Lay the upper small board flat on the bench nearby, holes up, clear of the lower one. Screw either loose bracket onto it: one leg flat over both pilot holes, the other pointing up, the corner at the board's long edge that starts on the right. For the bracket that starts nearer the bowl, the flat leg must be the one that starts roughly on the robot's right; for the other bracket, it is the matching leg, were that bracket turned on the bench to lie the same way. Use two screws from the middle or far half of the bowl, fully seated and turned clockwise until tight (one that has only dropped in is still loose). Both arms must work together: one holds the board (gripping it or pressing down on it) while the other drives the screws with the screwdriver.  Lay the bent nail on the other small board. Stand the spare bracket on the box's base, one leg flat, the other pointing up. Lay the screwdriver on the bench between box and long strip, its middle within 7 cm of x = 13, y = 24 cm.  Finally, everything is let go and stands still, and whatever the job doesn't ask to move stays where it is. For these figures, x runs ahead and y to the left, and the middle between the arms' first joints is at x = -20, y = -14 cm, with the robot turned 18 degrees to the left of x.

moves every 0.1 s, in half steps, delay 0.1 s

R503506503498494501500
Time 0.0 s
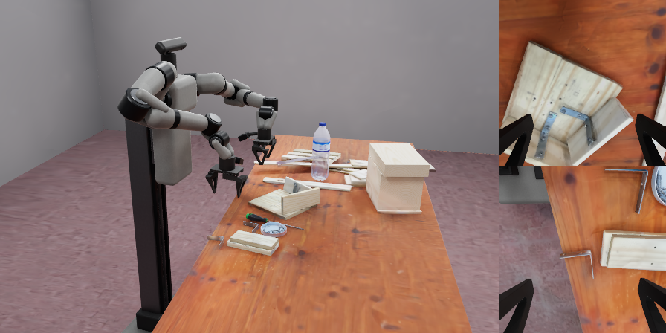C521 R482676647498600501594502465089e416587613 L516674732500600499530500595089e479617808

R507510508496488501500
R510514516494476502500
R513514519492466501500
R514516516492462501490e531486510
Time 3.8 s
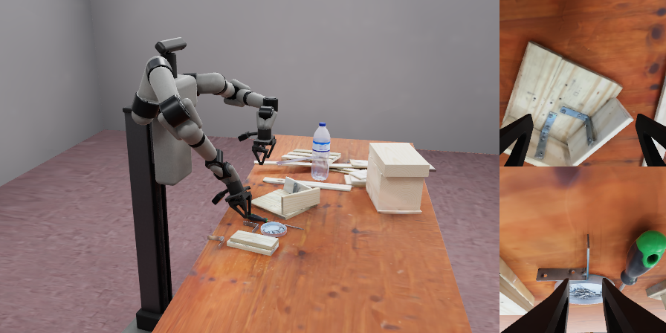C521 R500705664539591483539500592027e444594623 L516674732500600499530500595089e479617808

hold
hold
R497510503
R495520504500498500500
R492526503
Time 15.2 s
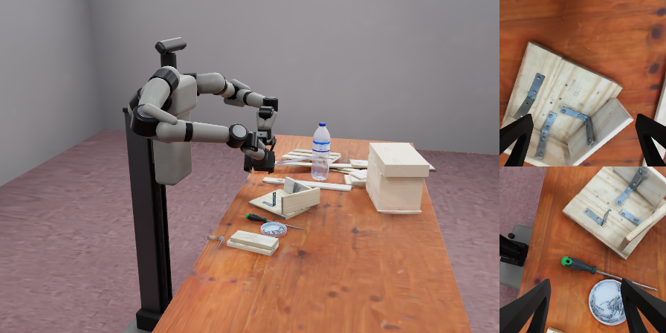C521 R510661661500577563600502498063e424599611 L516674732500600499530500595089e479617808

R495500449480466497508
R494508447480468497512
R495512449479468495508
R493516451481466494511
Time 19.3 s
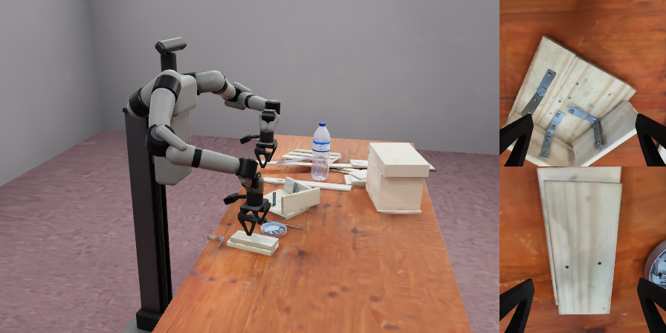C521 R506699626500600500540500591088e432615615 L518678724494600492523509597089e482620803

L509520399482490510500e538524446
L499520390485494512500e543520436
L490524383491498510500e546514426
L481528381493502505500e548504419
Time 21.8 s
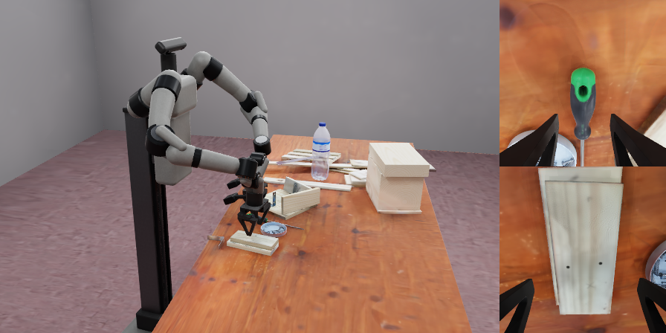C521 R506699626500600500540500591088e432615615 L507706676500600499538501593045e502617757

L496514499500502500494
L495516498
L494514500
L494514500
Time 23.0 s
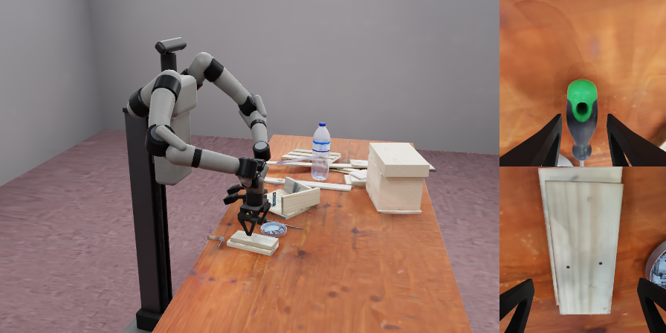C521 R506699626500600500540500591088e432615615 L507712676501600499538500593039e501621756

L493512498
L493510498
L493506498499502503462
L494502500501502502462
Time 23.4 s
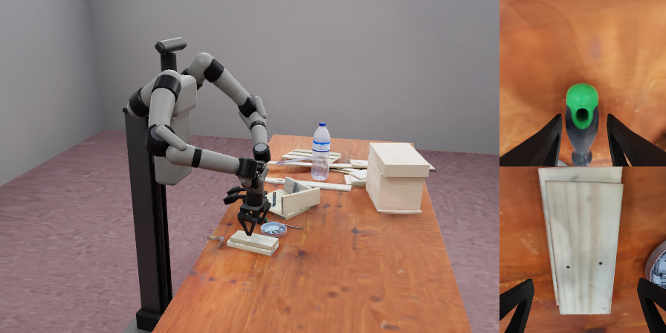C521 R506699626500600500540500591088e432615615 L507714676500600499538501592025e501622755

L496502501501500502477
L496502499501500502477
L496502501501500502477
L496502501
L496502501
L496502501
L496502501
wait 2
L498482501
L498462501
L505422502502500499490
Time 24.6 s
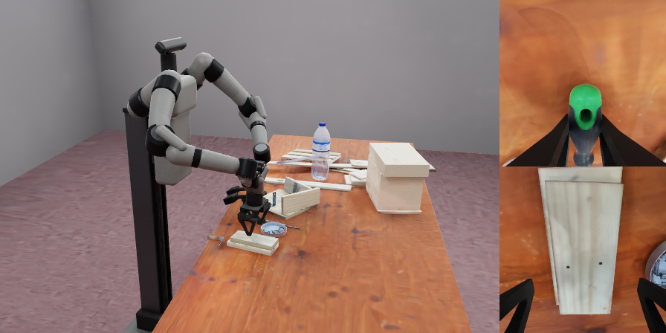C521 R506699626500600500540500591088e432615615 L505712676498600499538502592024e501621756

L516394503501496497490
L520388503504488505490
L523394505507480513490
L522408507508476516490
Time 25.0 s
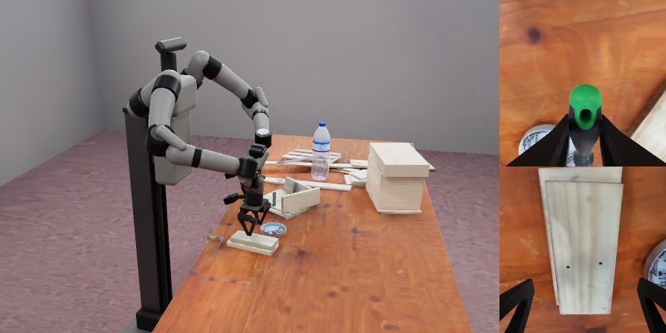C521 R506699626500600500540500591088e432615615 L503694676490600501534502594025e503613759

L516418509509476520490
L513424508508476523490
L516428509505474521490
L519434510505472521490e503446509
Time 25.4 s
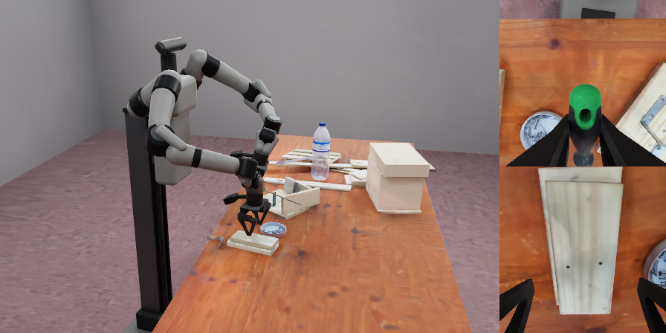C521 R506699626500600500540500591088e432615615 L503677677469595503516502599025e505605762

L517436513505472521490e501442508
L522436509503474520490
L516442509502474523490
L517448513502472523490
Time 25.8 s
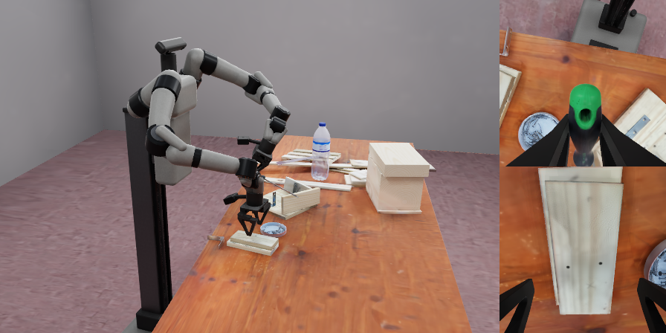C521 R506699626500600500540500591088e432615615 L504666678453588498500502600025e505599763

L516452516502472523490e496464518
L515454514500474523490e493462517
L520456510497474522490
L516462509493472524490
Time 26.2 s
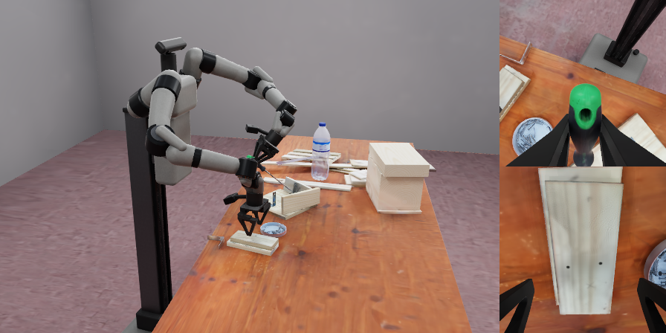C521 R506699626500600500540500591088e432615615 L505656680436576487481500598025e504595768

L516466509493472524490
L514472510493472524490
L512474509491472522490e490488527
L511478507489472523490e489490529
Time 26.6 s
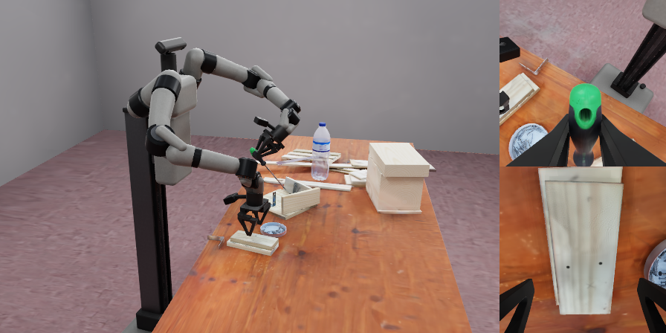C521 R506699626500600500540500591088e432615615 L507650681427561469462500592025e502595773

L512482509490474520490
L512486509488474521490
L512490511487472522490
L507494508484474521490
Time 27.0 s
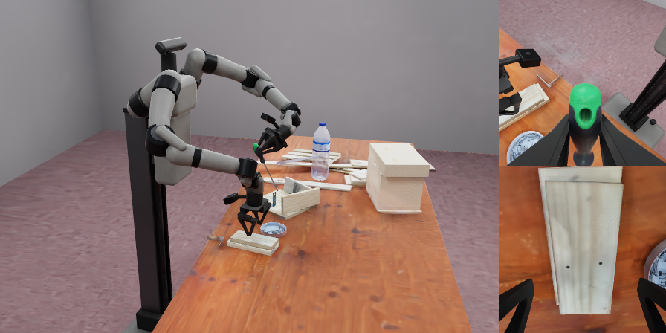C521 R506699626500600500540500591088e432615615 L509648683425545452446499584025e500596779

L507496508484474521490
L506500506484474521490
L506504506481474519490
L506510504481474517490
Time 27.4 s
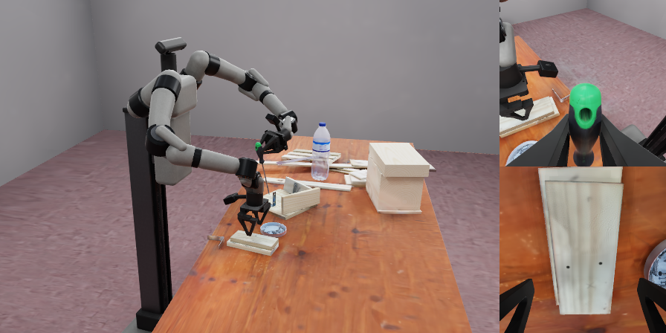C521 R506699626500600500540500591088e432615615 L510648684430526434431500573025e497601785

L506516506481474517490
L504518505480476516490
L503520503482478515490
L503512501487484511490
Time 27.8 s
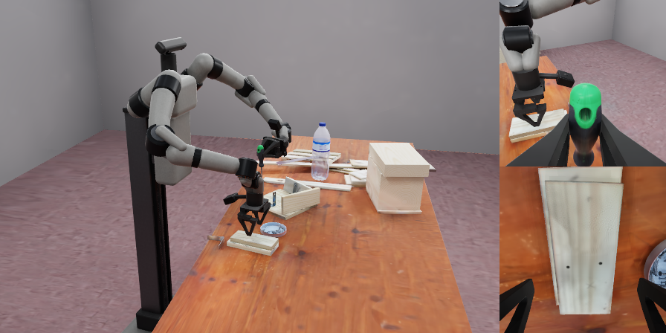C521 R506699626500600500540500591088e432615615 L511652685440507420420500560025e495608788

L503512503489486506490
L507512502489486506490
L507514502489486506490
L505516502489488506490
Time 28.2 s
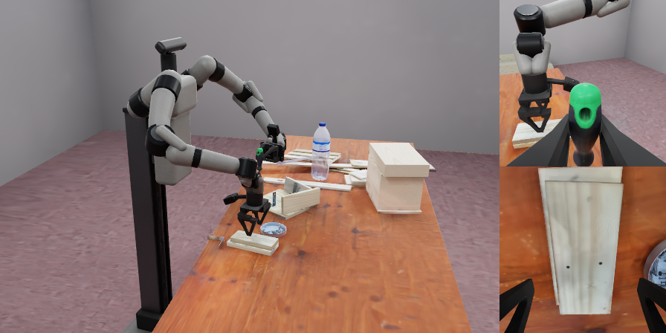C521 R506699626500600500540500591088e432615615 L510655685446498416416500554025e493613789

L506506500492492503490
L508502497494492502490
L507500495494492500490
L507502495494492500490
